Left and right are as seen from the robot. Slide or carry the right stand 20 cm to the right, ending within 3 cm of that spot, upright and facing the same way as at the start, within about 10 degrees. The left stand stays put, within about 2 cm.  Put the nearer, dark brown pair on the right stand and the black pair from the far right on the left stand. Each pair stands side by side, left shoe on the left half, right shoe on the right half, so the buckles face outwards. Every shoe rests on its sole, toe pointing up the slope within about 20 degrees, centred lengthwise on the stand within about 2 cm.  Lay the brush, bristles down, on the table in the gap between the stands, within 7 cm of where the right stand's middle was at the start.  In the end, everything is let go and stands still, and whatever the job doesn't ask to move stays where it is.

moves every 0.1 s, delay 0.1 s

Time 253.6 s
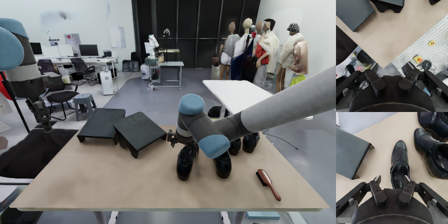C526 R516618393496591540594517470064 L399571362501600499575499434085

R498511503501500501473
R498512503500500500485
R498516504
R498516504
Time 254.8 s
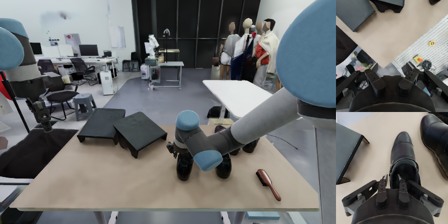C526 R515633396496591541594517469030 L399571362501600499575499434085

R499497501500500501470
R499496501500500501470
R499495501500500501471
R499494501501500500485
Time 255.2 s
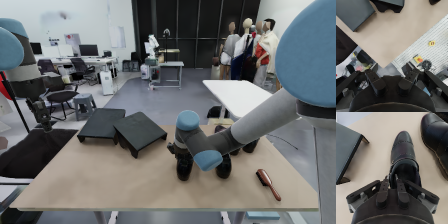C526 R515633396496592540594518469012 L399571362501600499575499434085

R499494502501500500492
R499493502501500500492
R499487502501500501492
R499482502
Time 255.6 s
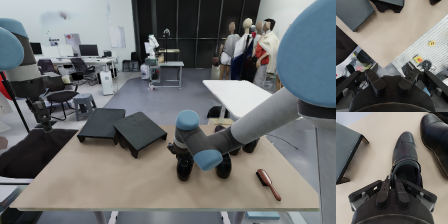C526 R515632396496592540594517469008 L399571362501600499575499434085

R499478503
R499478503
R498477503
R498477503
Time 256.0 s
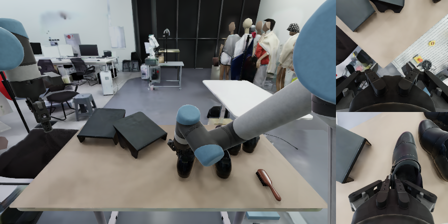C526 R515628396496592540594517469008 L399571362501600499575499434085

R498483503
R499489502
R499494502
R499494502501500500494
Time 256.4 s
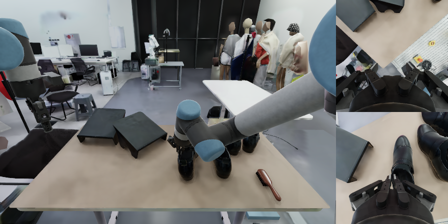C526 R515623396496591540594517469006 L399571362501600499575499434085

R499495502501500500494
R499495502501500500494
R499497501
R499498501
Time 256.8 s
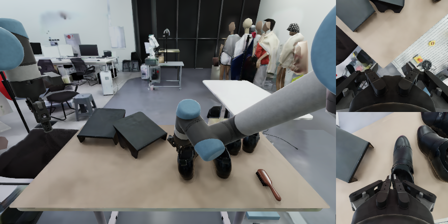C526 R515622396496591541594517469006 L399571362501600499575499434085

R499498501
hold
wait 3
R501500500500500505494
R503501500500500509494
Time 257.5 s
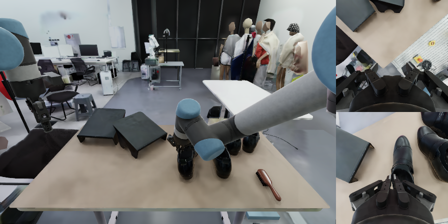C526 R514622396496591541593518470006 L399571362501600499575499434085

R505502499501499515494
R507503499501499518494
R506503499501499516494
R505502499500500512494
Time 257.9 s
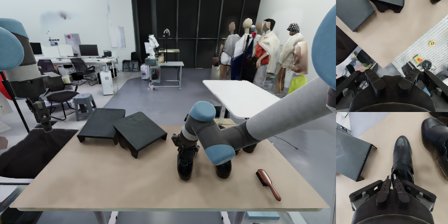C526 R516622396479588542589535470006 L399571362501600499575499434085

R502501499500500506524
R502501499500500502524
R501501499500500500524
R501502499500500500515
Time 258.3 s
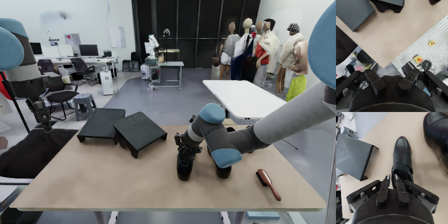C526 R517622396472586542586542471021 L399571362501600499575499434085

R501502499
R501502499
R501502499
R500502499
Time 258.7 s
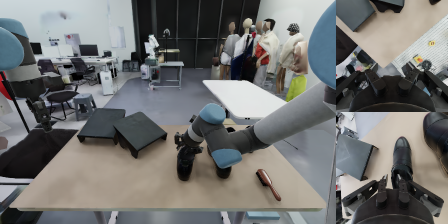C526 R517622396472586542586542471030 L399571362501600499575499434085

R500502499
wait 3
R499505499499499495500
R497509499499497491500
R495513499500496486500
R494514499500495485500
R494512499500496487500
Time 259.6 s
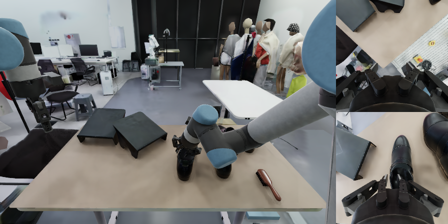C526 R516626396481589541591532473030 L399571362501600499575499434085

R495509500500496490500
R496508500500497491500
R497510501500498494500
R498512501
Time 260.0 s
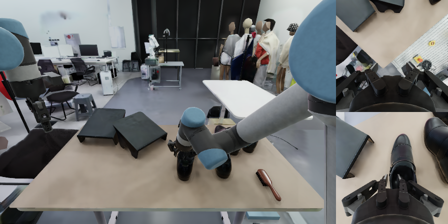C526 R515630395491591540596519478030 L399571362501600499575499434085

R499509501
R500504500
R500499500
R500498500500500500470
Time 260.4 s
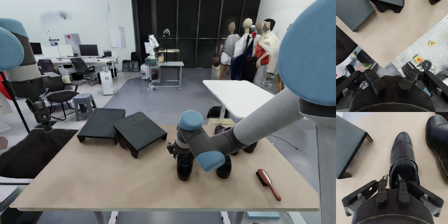C526 R514632395492591540596518478030 L399571362501600499575499434085

R500497500500500500470
R500496501500500500471
R500495501500500500484
R500494501501500500492
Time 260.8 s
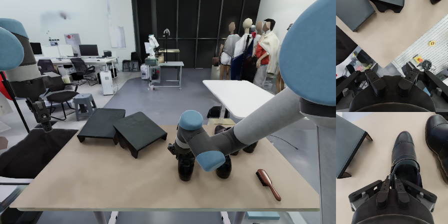C526 R514632395492592540596518478008 L399571362501600499575499434085

R499494501501500500492
R499488502501500500492
R499483502
R499478502
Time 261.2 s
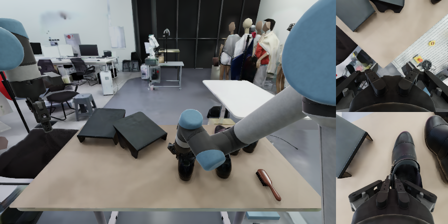C526 R514631395492592539596518478008 L399571362501600499575499434085

R499479502
R499479502
R499479502
R499485502
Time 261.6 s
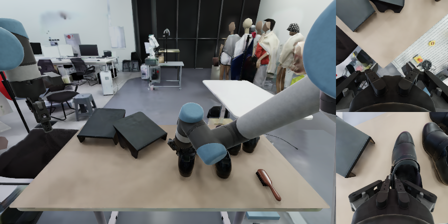C526 R515625395492592539596517478008 L399571362501600499575499434085

R499490503
R499495503
R499495502
R499495502
R499495502
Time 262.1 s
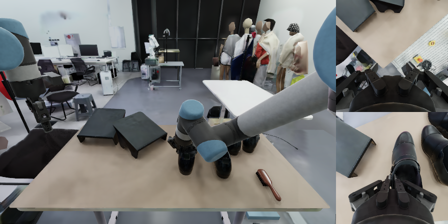C526 R514623395492592539596518478008 L399571362501600499575499434085

R499497501
hold
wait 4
R493497504501497501493
R476489513502488502493
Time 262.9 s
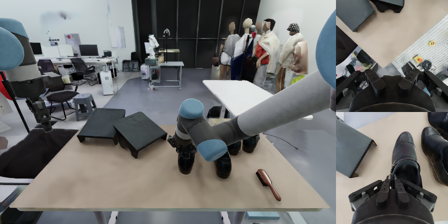C526 R514622395492591540596518478008 L399571362501600499575499434085

R453478523504476503493
R436470529506467503493
R432468528508465503493
R440472523508469502493
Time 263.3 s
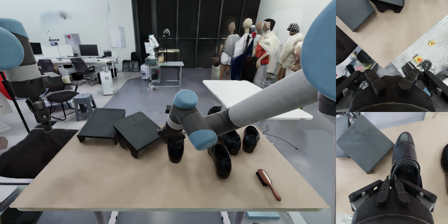C526 R497612403476588541597522508008 L399571362501600499575499434085

R459481514506479502493
R481493506502490501493
R495502500
R500505499
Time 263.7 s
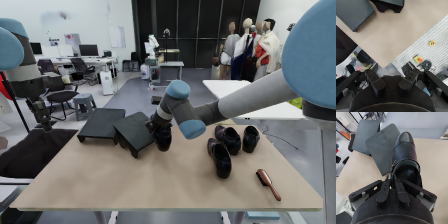C526 R484605408464584540592523533008 L399571362501600499575499434085

R500505500
R500505500
R500505500
R500503500
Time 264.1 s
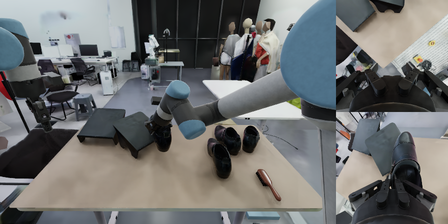C526 R483606408464585540592523533008 L399571362501600499575499434085

hold
hold
hold
R493500503501497500493
R475499512502488500493
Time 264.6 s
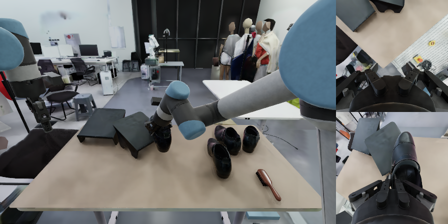C526 R483606408464585539591523533008 L399571362501600499575499434085

R452499522504476501493
R436498528506467503493
R432499527508465504493
R440499522509469504493
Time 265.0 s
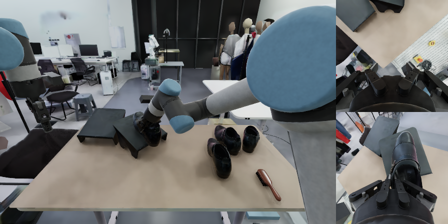C526 R466606416452582531577522560008 L399571362501600499575499434085

R459500514507479503493
R481500506503490501493
R495500501
hold
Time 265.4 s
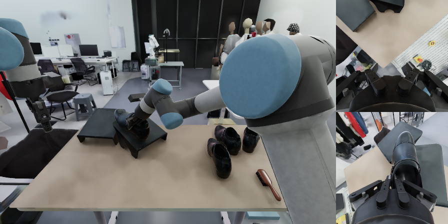C526 R453606421442578524560520578008 L399571362501600499575499434085

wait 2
R500505498
R501511498
R501512498
R501511499
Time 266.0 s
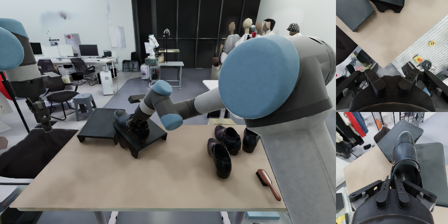C526 R453608420443578524560520578008 L399571362501600499575499434085

R502511498
R502509498500500500515
R501505499500500500515
R500502500500500500515
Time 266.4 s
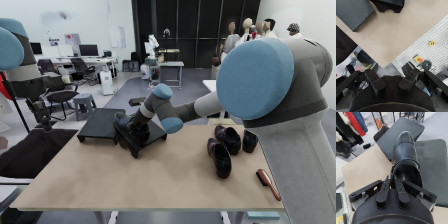C526 R453610420442578524559520578011 L399571362501600499575499434085

R501502500500500500507
R501502500
R501502499
hold
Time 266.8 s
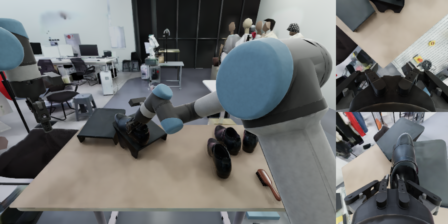C526 R453611420442578524559519578022 L399571362501600499575499434085

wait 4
R502495500
R505489500
R506484500
R507482499
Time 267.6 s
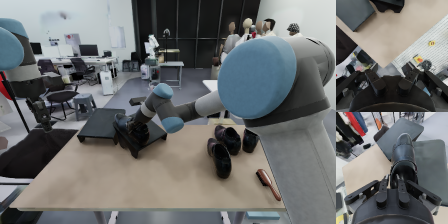C526 R454609420443578524559520578022 L399571362501600499575499434085

R506482499
R507481499
R506481500
R507480499
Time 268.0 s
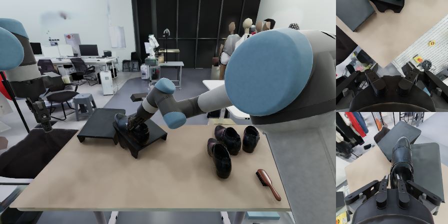C526 R457604419443578524560520578022 L399571362501600499575499434085

R507481499
R507480499
R504486500
R502491500
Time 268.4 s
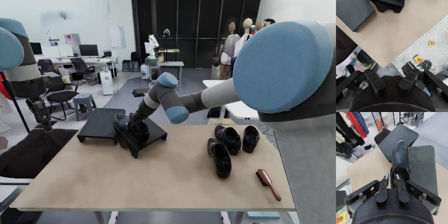C526 R459599419443578524560520578022 L399571362501600499575499434085

R500495500
R500495500
R500496500
R500497501
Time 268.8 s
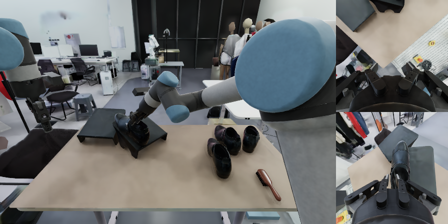C526 R459598419443578524559520578022 L399571362501600499575499434085

R500498501
R500498500
hold
hold
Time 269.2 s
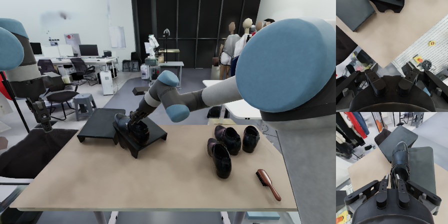C526 R459597419442578524559520578022 L399571362501600499575499434085

hold
hold
R512500499499503498500
R544499496498511494500
R584499490497521490500
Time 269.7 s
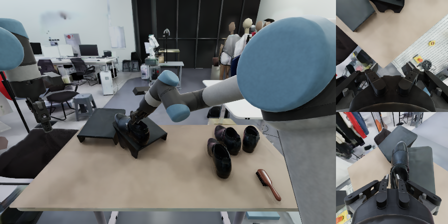C526 R460597419443578525560519578022 L399571362501600499575499434085

R614501480497528486500
R622504470497530485500
R610505465498527486500
R576505473499519491500
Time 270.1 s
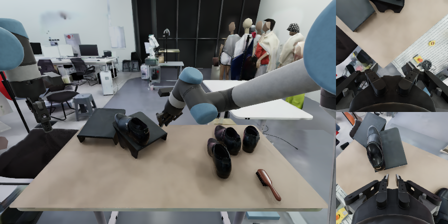C526 R500598411469587537585509552022 L399571362501600499575499434085

R536503486500509496500
R509502497
hold
hold
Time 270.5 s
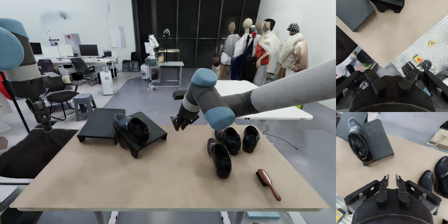C526 R514598407478589540591504541022 L399571362501600499575499434085

hold
R518507499499504498500
R560520495498514493500
R611535485497526487500
R639541471497534483500
R632537460497533483500
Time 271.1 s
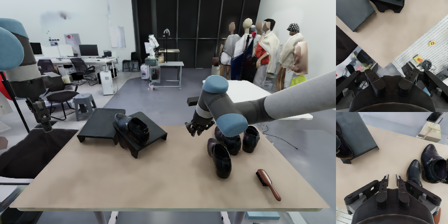C526 R540607404496591540598495521022 L399571362501600499575499434085

R591525464498524488500
R543511481499511494500
R510502495
hold
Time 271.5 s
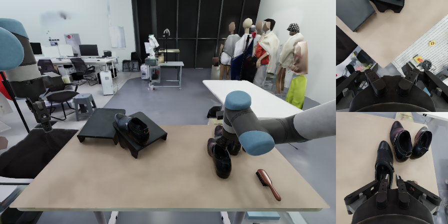C526 R570615394519591536598482496022 L399571362501600499575499434085

hold
hold
R502506501500500500508
R503512502500500500508
R503517503500500500508
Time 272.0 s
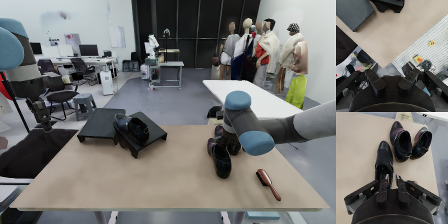C526 R570616394519591537598481496026 L399571362501600499575499434085

R502513502
R502514502
R503515502
R503519502
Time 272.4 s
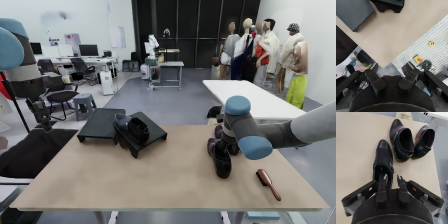C526 R571620395519591537598481496030 L399571362501600499575499434085

R503518502
R503519502
R504519502
R503517501
